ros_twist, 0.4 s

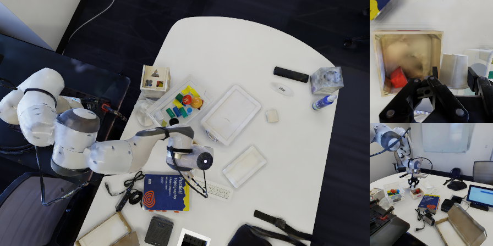R 591 35 139, -28 14 -95, -85 42 32, 46. Camera 630 -79 1423, -6 18 -98, 95 33 0

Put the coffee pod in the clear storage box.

twist: {linear: {x: -0.083, y: 0.121, z: 0.019}, angular: {x: -0.08, y: -0.15, z: -0.01}}
gripper: {position: 0.007}
